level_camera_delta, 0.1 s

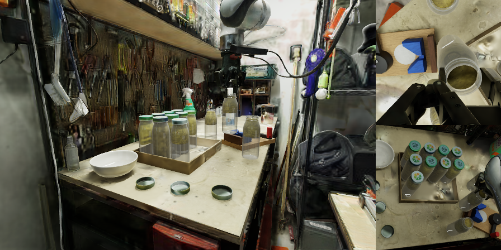R 169 27 755, 2 100 3, -90 3 -44, 47. Camera 262, 0 19 98, 100 1 0

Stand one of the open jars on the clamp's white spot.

R518489520496496502460
